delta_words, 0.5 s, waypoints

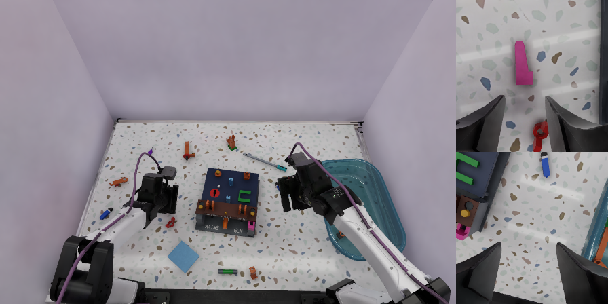R 201 809 374, -17 81 56, 96 0 28, 65. L -227 947 424, 12 78 61, 98 0 -19, 49. Camera 996, -1 83 56, 100 1 0

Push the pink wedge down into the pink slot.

R left 2 down 7 near 4 tipnear 1 ccw 1 close 1 L right 0 tipaway 0 open 1
